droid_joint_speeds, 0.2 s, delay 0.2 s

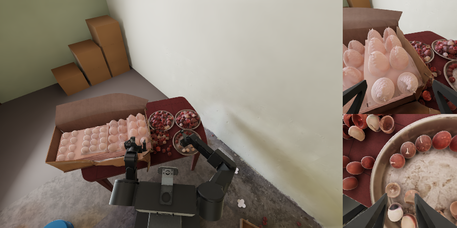R joints -47 30 62 -86 -64 -5 66, 484 -93 63, 18 38 -91, 66 -73 -17, 41. L joints 7 -8 7 142 9 3 -80, 364 247 284, 93 2 -36, 3 -100 1, 99. Camera -110 -20 1204, 63 4 -78, 7 -100 1

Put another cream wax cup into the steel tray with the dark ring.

[0.00, -0.37, -0.05, 0.11, 0.22, -0.06, 0.08, 0.58, 0.00, 0.00, 0.00, 0.00, 0.00, 0.00, 0.00, 0.01]
